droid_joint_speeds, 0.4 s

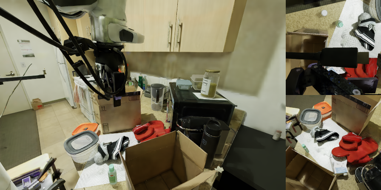R joints -7 -31 -16 -133 -2 100 -5, 353 -144 463, 0 11 -99, 23 97 11, 88. Camera 187 -458 611, 65 67 -36, 72 -70 0

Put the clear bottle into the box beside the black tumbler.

[-0.08, -0.07, 0.06, -0.33, -0.08, 0.26, 0.25, 0.40]
